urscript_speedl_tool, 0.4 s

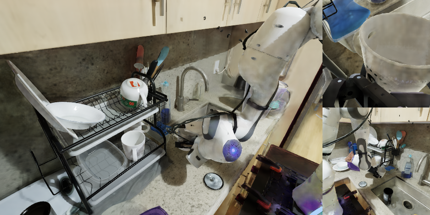R 115 574 588, -30 62 73, 95 20 22, 82. Camera 638, -1 52 85, 100 1 0

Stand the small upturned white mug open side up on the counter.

speedl(in_tool([-0.022, 0.003, 0.038, 0.11, 0.27, -0.36]), a=5)
rq_move(136)
